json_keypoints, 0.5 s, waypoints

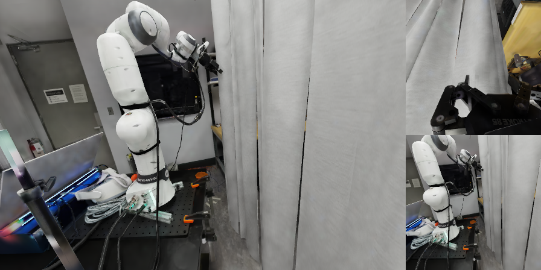R 347 562 568, 68 17 -72, -26 97 -1, 87. Camera 295 -533 468, -11 95 -28, 99 7 -13
{"arm": {"points": [265.6, 540.9, 654.2, 360.7, 509.9, 569.0, 332.8, 613.2, 567.5]}}

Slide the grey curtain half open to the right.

{"arm": {"points": [280.1, 480.6, 656.0, 375.8, 451.4, 571.0, 347.7, 554.3, 570.9]}}
